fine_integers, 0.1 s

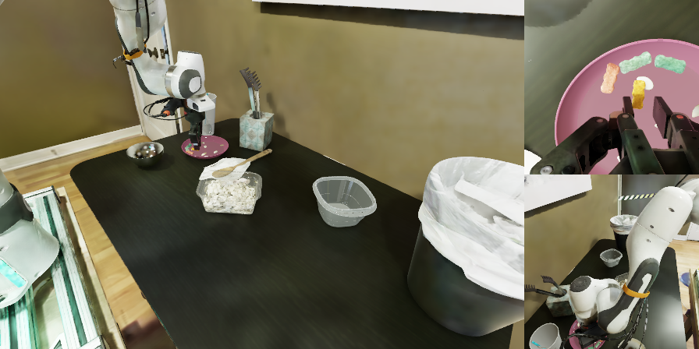R 553 354 26, 1 2 -100, 64 77 2, 25. Camera 137 -496 519, 56 61 -56, 76 -65 5
55337,35410,2553,10630,29535,289,2538

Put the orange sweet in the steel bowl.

55654,35527,1700,10599,29496,238,2509
